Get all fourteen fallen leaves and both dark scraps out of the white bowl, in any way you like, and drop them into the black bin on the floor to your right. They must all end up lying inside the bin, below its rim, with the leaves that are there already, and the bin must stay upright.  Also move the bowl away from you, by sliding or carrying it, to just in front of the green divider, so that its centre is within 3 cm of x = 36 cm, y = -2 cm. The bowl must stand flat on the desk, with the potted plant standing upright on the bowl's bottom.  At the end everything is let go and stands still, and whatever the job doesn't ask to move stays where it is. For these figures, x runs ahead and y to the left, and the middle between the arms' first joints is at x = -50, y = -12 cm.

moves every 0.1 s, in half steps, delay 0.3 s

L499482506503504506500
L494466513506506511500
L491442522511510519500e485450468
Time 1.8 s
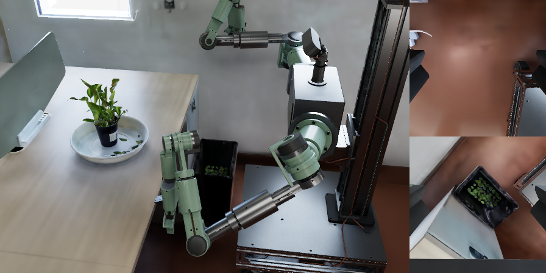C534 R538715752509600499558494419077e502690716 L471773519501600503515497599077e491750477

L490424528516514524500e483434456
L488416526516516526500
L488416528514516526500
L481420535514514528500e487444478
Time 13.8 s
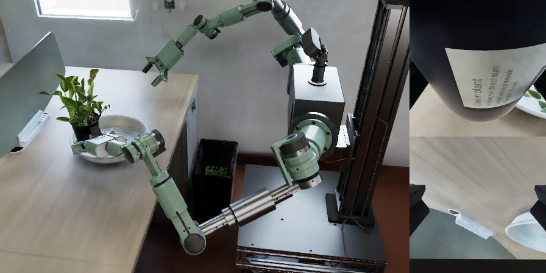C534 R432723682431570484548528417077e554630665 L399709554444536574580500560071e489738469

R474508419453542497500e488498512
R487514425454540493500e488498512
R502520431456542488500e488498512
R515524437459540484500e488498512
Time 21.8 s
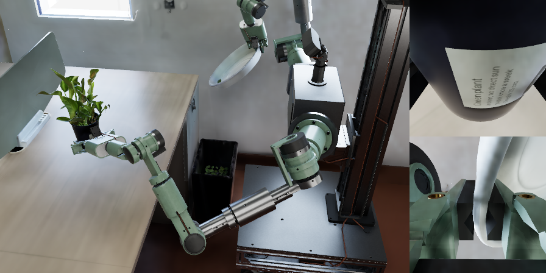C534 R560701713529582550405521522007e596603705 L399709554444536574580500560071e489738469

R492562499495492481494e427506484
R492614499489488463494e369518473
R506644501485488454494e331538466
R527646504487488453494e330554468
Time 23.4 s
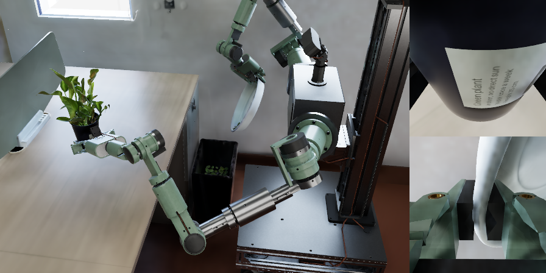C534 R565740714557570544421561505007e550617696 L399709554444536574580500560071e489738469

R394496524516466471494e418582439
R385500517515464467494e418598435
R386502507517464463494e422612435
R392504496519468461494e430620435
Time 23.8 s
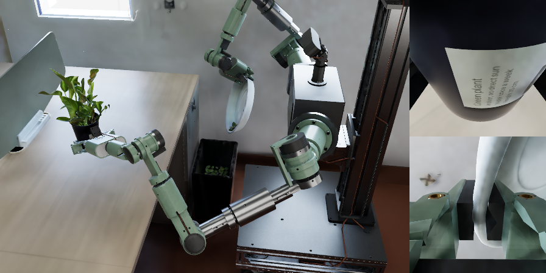C534 R549739717556559558430571495007e540627688 L399709554444536574580500560071e489738469

R407508485517472463494e445620439
R424510477515476465494e460612449
R443510472512480470494e472598458
R462510475509486478494e483572470
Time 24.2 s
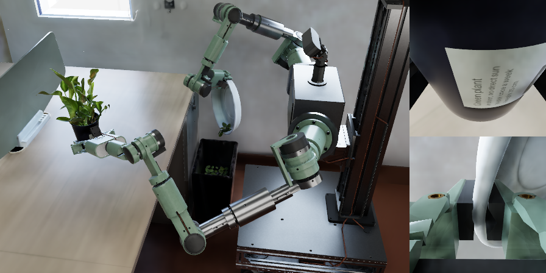C534 R524740718551536578453588490007e524650675 L399709554444536574580500560071e489738469

R480504485506492487494e491544481
R495502495503498493494e497516492
hold
hold
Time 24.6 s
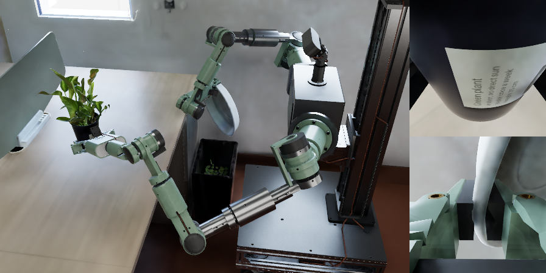C534 R513742713546521587472596492007e518668667 L399709554444536574580500560071e489738469

hold
hold
hold
hold
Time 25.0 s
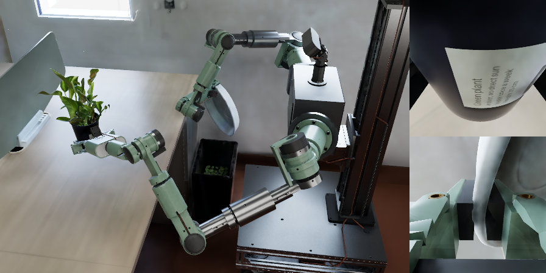C534 R513742713546519587473596493007e518670666 L399709554444536574580500560071e489738469

hold
R508482501495500507494
R517466504492498513494
R529442506489498520494
R537424507486498526494e559364544
R539416506484498531494e573360556
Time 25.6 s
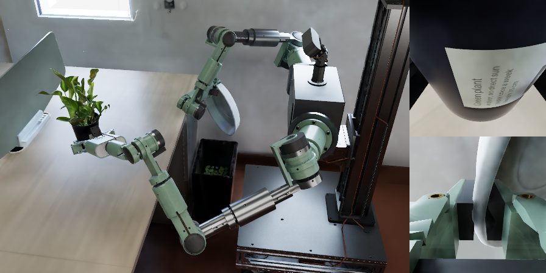C534 R514739713544522587471595491007e521664667 L399709554444536574580500560071e489738469

R539418506482498531494
R539418506482498531494
R539418506482498531494
R539418506482498531494
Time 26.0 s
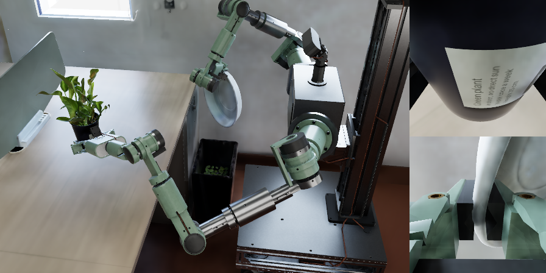C534 R522724714537539584453586481007e535638675 L399709554444536574580500560071e489738469

R541420506482500531494
R523432503484498531494
R506446501482496531494
R490460497482496531494
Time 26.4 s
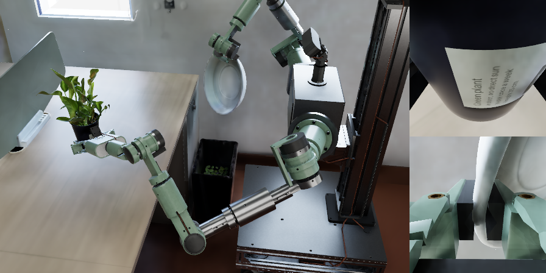C534 R531706716526557578437571469007e559615686 L399709554444536574580500560071e489738469

R477470493482496531494
R473474492482496531494
R471472494482496529494
R477478495485496524494
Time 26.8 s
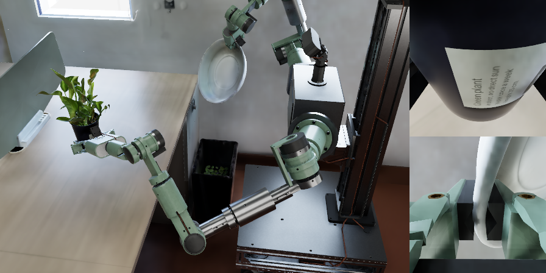C534 R532695716510570571425552460007e579606698 L399709554444536574580500560071e489738469

R483484496488498518494
R492492497493500509494
R496498499
hold
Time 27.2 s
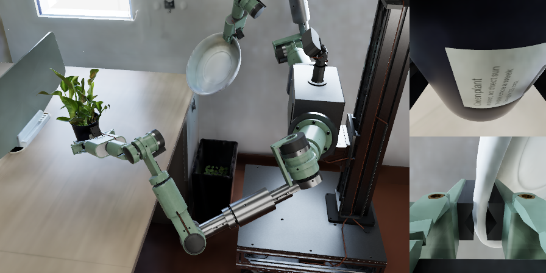C534 R527690715495578563419533452007e590603706 L399709554444536574580500560071e489738469

hold
hold
hold
hold
R485502492498498502494e491500495
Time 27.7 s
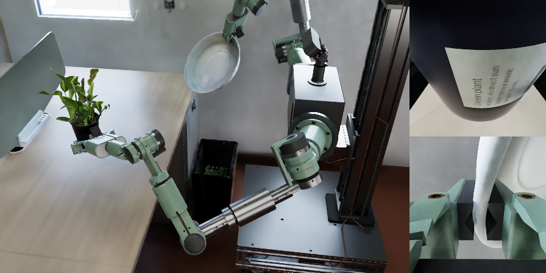C534 R527689715493579561418530451007e591603707 L399709554444536574580500560071e489738469

R441510468495494507494e466504487
R384524438488488512494e430510476
R334536413480484515494e399520470
R296548390476480518494e373532464
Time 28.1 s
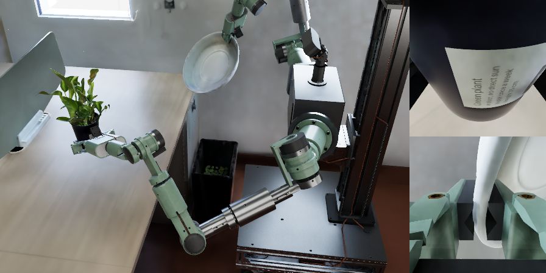C534 R523690713491579560418528450007e588603707 L399709554444536574580500560071e489738469

R269562372473478522494e356550458
R255574362469478525494e349568460
R249582363467480525494e347588460
R257590370467480525494e351606463
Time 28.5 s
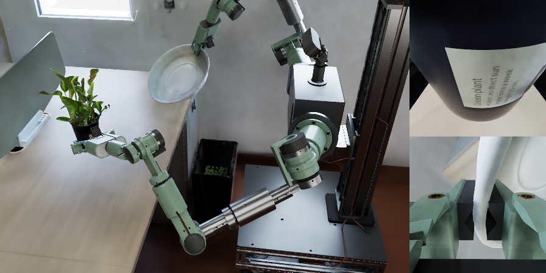C534 R484698693473585545423508437007e566609700 L399709554444536574580500560071e489738469

R275596383469482525494e364620467
R300600402471486524494e381628473
R325596425475490522494e400628478
R357588448479494519494e420620481
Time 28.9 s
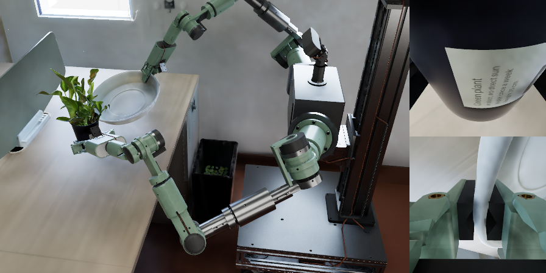C534 R431715664450585518435477427007e535629692 L399709554444536574580500560071e489738469

R390576468482496517494e444600488
R424558481488498512494e462578491
R458536490493500507494e479548495
R485512494e492518497
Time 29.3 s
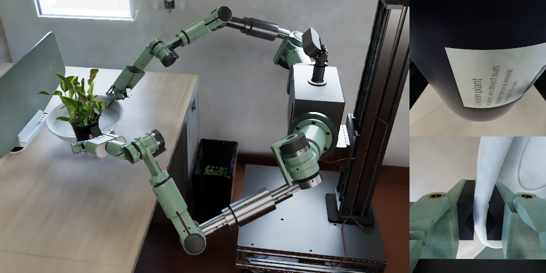C534 R395735649436577499447455428007e515654688 L399709554444536574580500560071e489738469

R495502497
hold
hold
R499498496
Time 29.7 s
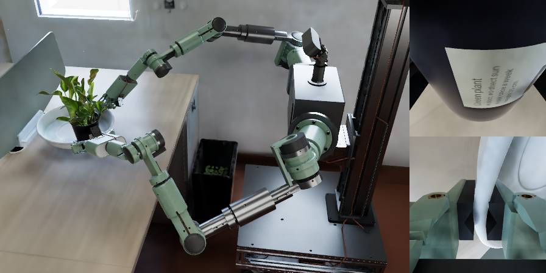C534 R388741647433574496449450430007e511663687 L399709554444536574580500560071e489738469

R499498496
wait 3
R500512500500500498494
R500524500
R500528500499500496494
R500520500
R500518502
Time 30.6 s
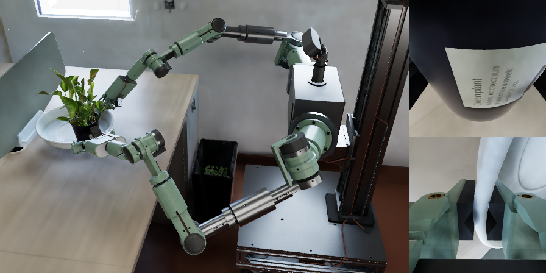C534 R387743647433574496449450430007e510664687 L399709554444536574580500560071e489738469

R500520500
R500512500500500500522
R500504502502498500522
R500502502502498500518
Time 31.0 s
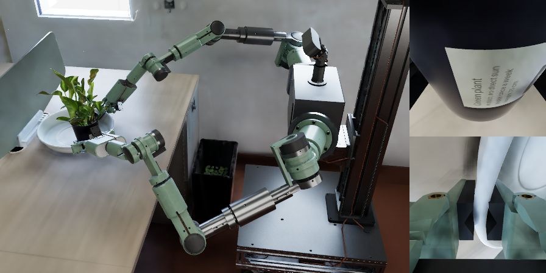C534 R387747647434575495448450431007e510667687 L399709554444536574580500560071e489738469

R502504502
R502504502
R502504502
R502504502
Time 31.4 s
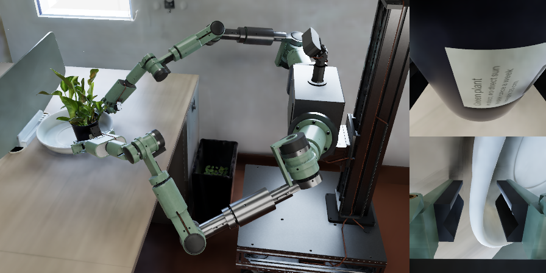C534 R386746646433574494448448432027e510666687 L399709554444536574580500560071e489738469

R516486502
R531468502
R547438503
R557412506
R557402506
R555402506
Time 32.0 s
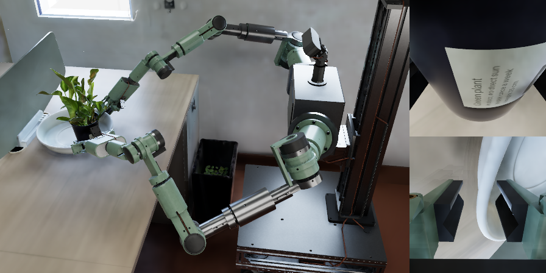C534 R392742647434575495448449431027e512659689 L399709554444536574580500560071e489738469

R531442504
R506482501
hold
hold
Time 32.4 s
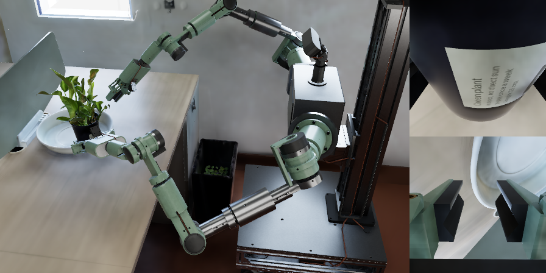C534 R403724647433574494449449431027e521642693 L399709554444536574580500560071e489738469

hold
L491502507e497500508
L466510529506498497490e488504528
L438522562511496494490e478506556
L418536591511494492490e471506579
